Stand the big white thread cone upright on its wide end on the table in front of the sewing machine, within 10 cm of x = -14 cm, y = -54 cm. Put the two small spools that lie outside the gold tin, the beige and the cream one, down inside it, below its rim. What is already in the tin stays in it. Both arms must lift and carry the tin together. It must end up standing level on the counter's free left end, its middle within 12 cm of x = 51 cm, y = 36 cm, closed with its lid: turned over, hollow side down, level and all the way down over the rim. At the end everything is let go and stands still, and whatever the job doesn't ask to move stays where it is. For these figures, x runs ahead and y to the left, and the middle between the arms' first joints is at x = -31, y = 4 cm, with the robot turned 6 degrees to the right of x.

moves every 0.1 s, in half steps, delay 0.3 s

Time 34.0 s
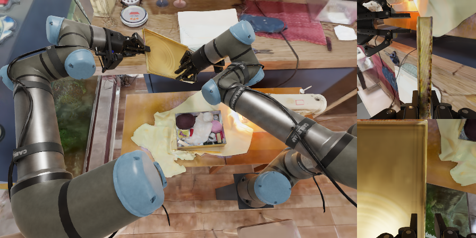C566 R497656366434575505517522404025 L468636383572562533433574507016

R591566444559408484500 L504512486482492495490
R589568444557408486500 L508522475465484489490
R591570444557406486500 L519542454436474479490
R593570445555406486500 L526554445421468473490
R596568447555406486475 L531566438408464467490
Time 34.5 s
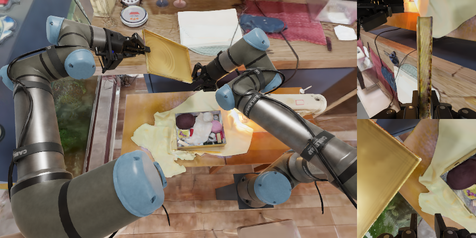C566 R515667356441581498568548444025 L469637382572563531434575500016

R596566449553406485475 L529566437406462466490
R596564451553406485476 L525562435404462468490
R596562451553406483491 L521556436403462472490
R596562451551404485500 L519552436402464476490
R594562453549402483500 L517550436400466478490
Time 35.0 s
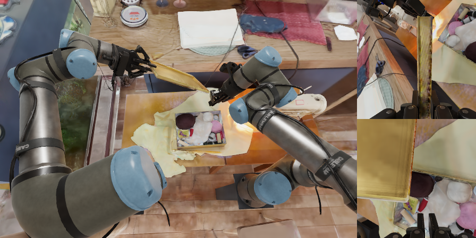C566 R536683344454589496585545528005 L474650369580559510460566437016

R587566454545404484500 L515552436400466480490
R583570455541406484500 L515552437400466482490
R559566466528430488500 L521558440399468484490
R540560477520452491500 L524562443399468486490
R516534490508480497500 L532574444399468488490
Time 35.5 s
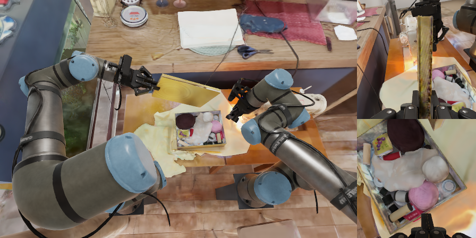C566 R558698333468595501539512591000 L479662354590544494492503400016

R507514497504490499500 L536580445398468490490
L548594444398468490490
L555602443398468490490
L563610440405470488490
L563610440413472490490
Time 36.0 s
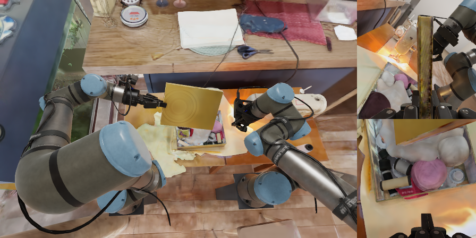C566 R565707329472596504512500599000 L485678341596526489512429430016

L549590454440482494490
L533570470462488497490
L514536488486496498490
L507516495494498499490
hold
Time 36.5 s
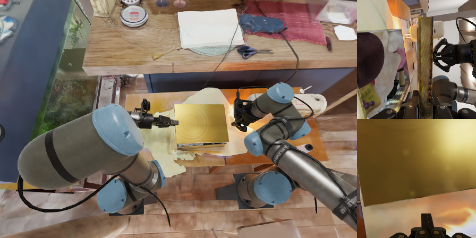C566 R565707329472596504512500599000 L498701329599514497514401490016

hold
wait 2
L500512500
L500526500
L500534500500502498490
L498532498
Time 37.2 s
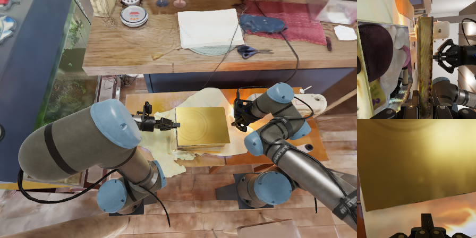C566 R565707329472596504512500599000 L499704328599514497514401495016

L498520500
L498512502
L495504507
L490502513
L490504511496500499490
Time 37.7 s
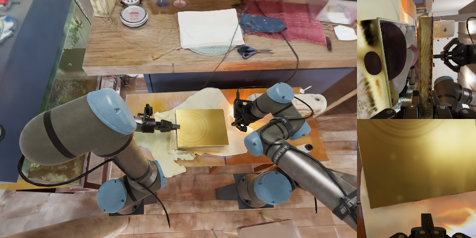C566 R565707329472596504512500599000 L499710328599513496513401494016

L493506505492500499490
L496510501490498499490
L498508500492498499490
L500506498
hold
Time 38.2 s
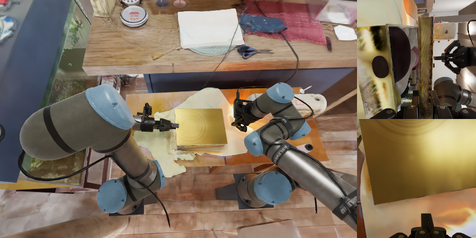C566 R565707329472596504512500599000 L497711330599513496513401497016

hold
hold
hold
R500504500 L500500500498500500514
R500508500 L500498500498500500505
R498514500 L486496500500500500505
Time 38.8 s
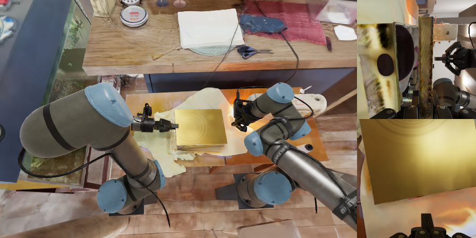C566 R565707329472596504512500599000 L497712330599512496512401500016

R498516498 L471496502
R498520498 L457494504
R500522500 L453494503
R498526500 L464498499511508508500
R498526500 L478504497522516515500
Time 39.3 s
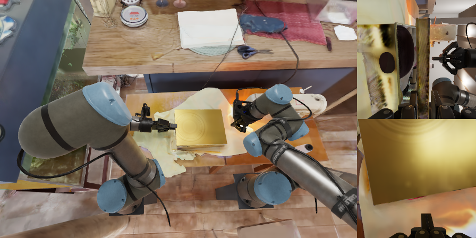C566 R564709329472596504512500599000 L494712330599512496512401500021

R498528500 L489512494544530531540
R498528500 L491518493557540538540
R498530500 L489522494570548546540
R498528500 L488524498570550546540
R498526500 L486528500572552549533
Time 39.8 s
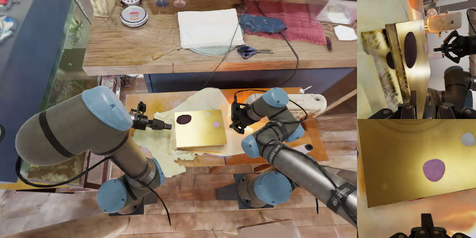C566 R564715329472596504512500599000 L488713329596526488523405480027

R498522498 L488530498570552548521
R498520498 L492534497570554550508
R500518500 L497536495570554548500
R500516500 L507534497566552548500
R500514500 L512530500563548543500
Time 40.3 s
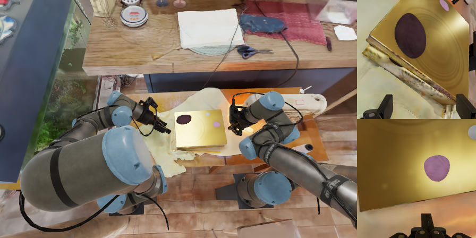C566 R563721329472596504512500599000 L485720328566572481531450419081

R500512498 L514522502546536535500
R500510500 L512518500533526525500
R500506500 L506508501514512512500
L504504499505504505500
hold
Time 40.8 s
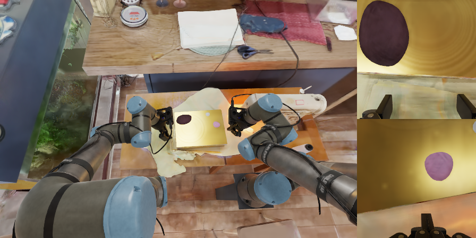C566 R563724329472596504512500599000 L487726328538593499509495401081

hold
hold
hold
R494516501 L508514503
R485530504500500502500 L515530506
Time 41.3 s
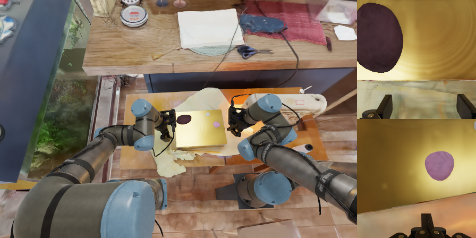C566 R563724329472596504512500599000 L488727328534594502506500400081

R479532503 L521530505
R480518501 L520520501
R482508499 L518508501
R484504498 L516504502
R490502499 L510500501
R496502499
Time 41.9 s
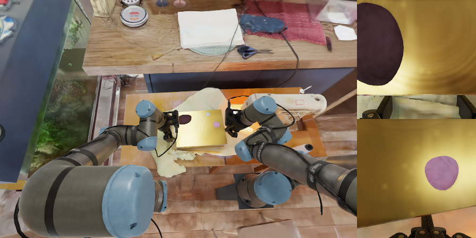C566 R560729329471596504512500599000 L491732329534594502506500400081

hold
hold
R496498499
R494498499 L504500501
R492494499 L506496501
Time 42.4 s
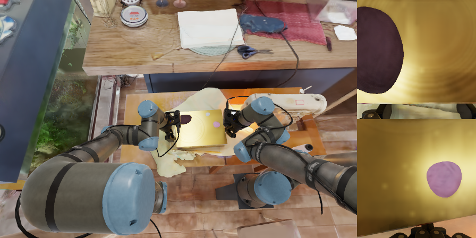C566 R559729329471596504512500599000 L492732329534594502506500400081

R492490501 L506492501
R487478506 L501478506
R480468513 L496468514
R468454526 L482456526
R459450535 L475450535
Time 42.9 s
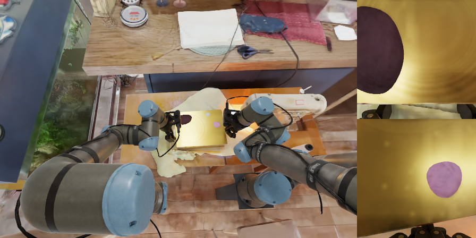C566 R558729329472596503512500599000 L492731329533594501506499400081

R445440549 L461442549
R438438554 L454438556502502498500
R428432563 L444432565
R428432565499500504500 L442430568
R426430568 L439430570
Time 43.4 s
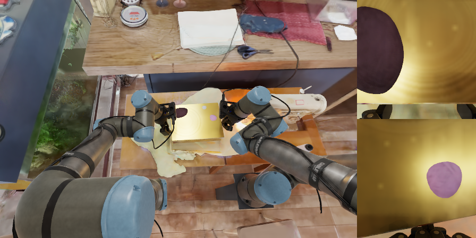C566 R550718338472596504512500599000 L484720338533594502506500400081

R426432568 L439432570500502500500
R424434568 L439434570
R424434568 L439434570
R424432568499500504500 L440434568
R424432568 L440434568
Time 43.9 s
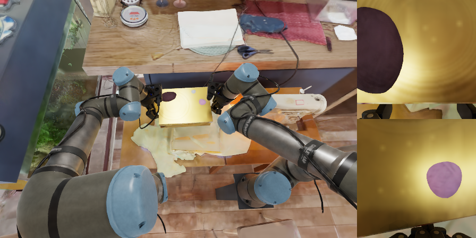C566 R537704352471596504513500599000 L471706352533595502505500400081

R424432568 L440436568
R424432568 L440436568
R424432568 L440434568500502500500
R424434566 L440434568
R424434566499500504500 L440436568
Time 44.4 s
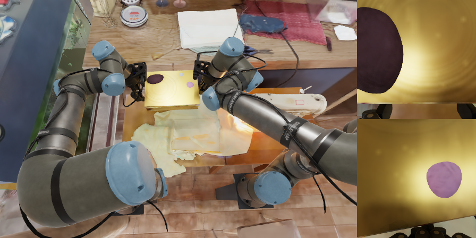C566 R521690368471596503513501599000 L455691368532595502505500400081

R424434568 L440438568
R424436564 L442440566
R427438560 L447442563
R441452546 L461454549
R454462536 L473464536500502500500
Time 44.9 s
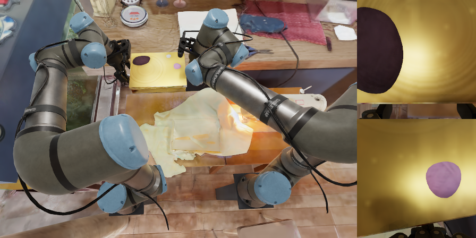C566 R506675384470595503514501599000 L440676385532595502504501400081

R472482514 L492484517
R481490505 L501494506
R488498496 L508502497
R490496499 L508500497
R490496497 L508500497
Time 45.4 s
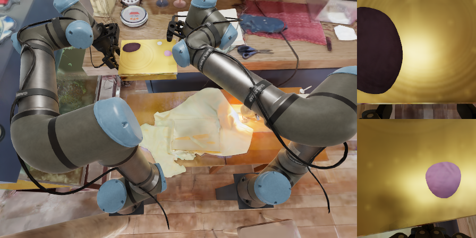C566 R497667393470595503514501599000 L431667394531595502504501400081

R490496497 L508500497
R490496497 L508500497
R490494499 L508500499
R490494499 L508500499
R490494499 L508500499
R490494499 L508500499
R490494499 L508500499
R476498511501500504500 L496504514
R464500525 L484506528
R441506548 L460512553
R427510558500502502500 L446516565498502498500
R411516572 L432520583
R406518579 L426522591498504498500
R401520585500502502500 L422522596
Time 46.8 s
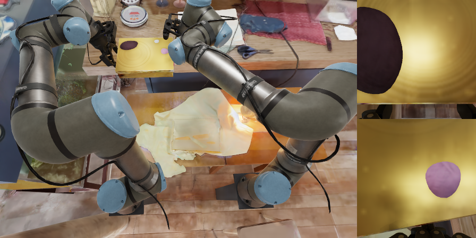C566 R491668399469595504515501599000 L426669400531595502504501400081

R399522583 L422524594500504498500
R401522585 L422524594500504498500
R401520585500500502500 L424524594498506498500
R406530579500502502500 L429532589
R411538572 L434542583
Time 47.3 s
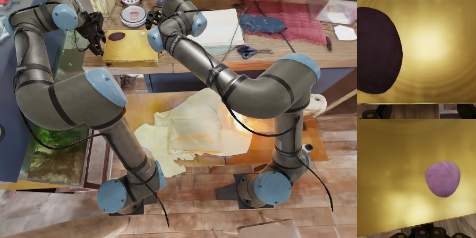C566 R472673418469595505518501598000 L406674421531595501501500400081

R434552549 L458554557
R453556530 L477560537
R475548507 L496548514
R480530501500500502500 L501536508
R486518496 L506522503
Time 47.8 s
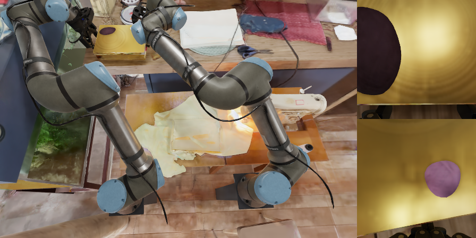C566 R456682435469595505519501598000 L390682439531595499499500400081

R488514496 L506520503
R491510495 L506512501
R491504495 L506506501
R491496495 L506502501
R491494495 L506502501
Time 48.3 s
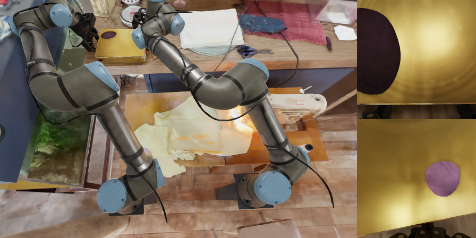C566 R454688437469595505520501598000 L389689441531595499499499400081

R491496495 L506502501
R491496495 L506502501
R491494495 L506502501
R491494495 L506502501
R501494494 L494500501
R511494493 L482500499
R526486490500498500540 L479480489
R536480491500500500540 L485462478
R543458480500500500540 L499434465
R547442470502500500540 L506418456
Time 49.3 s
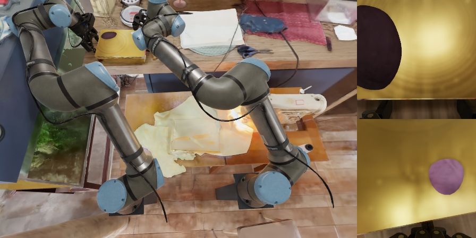C566 R455689436469595505519501598000 L387689440532595499499499400081

R552428463502500502540 L508424459
R552428463500500502540 L507438465
R543440470500500500530 L503466482
R534452475500500500518 L501482492
R518476486500500500505
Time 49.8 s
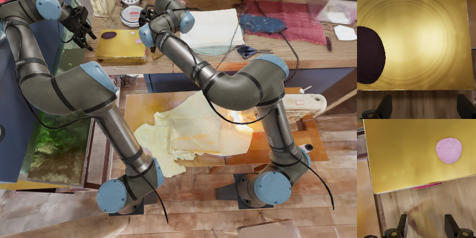C566 R465679430469595505519501598055 L387675433532595499499499400081

R509488495
hold
hold
hold
hold
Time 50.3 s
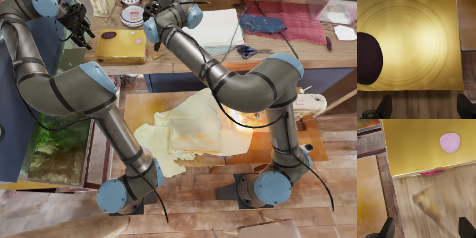C566 R471671426469595505519501598080 L387672431532595499499499400081

hold
hold
hold
hold
hold
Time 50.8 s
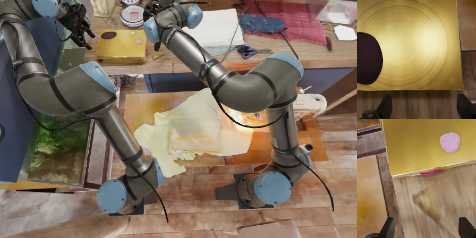C566 R471671426469595505519501598080 L387672431532595499499499400081

hold
hold
hold
hold
hold
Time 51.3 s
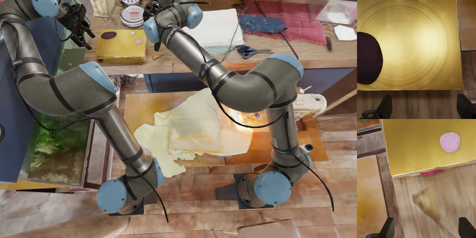C566 R471671426469595505519502598080 L387672431532595499499499400081

hold
hold
hold
